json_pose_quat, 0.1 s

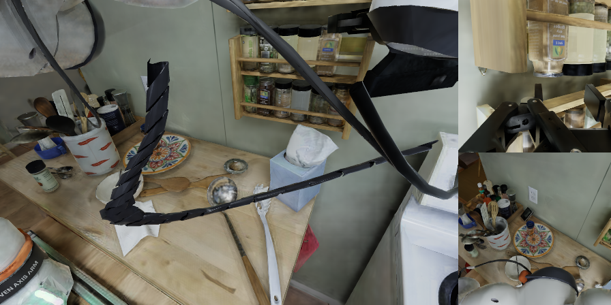R 571 -484 452, 79 59 -17, -60 80 1, 50. Camera 32 -528 525, 68 43 -59, 48 -87 -8
{"arm": {"position": [0.571, -0.484, 0.452], "rotation": [0.611, -0.237, 0.727, 0.205], "gripper": 0.050}}

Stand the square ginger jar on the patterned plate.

{"arm": {"position": [0.578, -0.491, 0.448], "rotation": [0.610, -0.234, 0.731, 0.197]}}
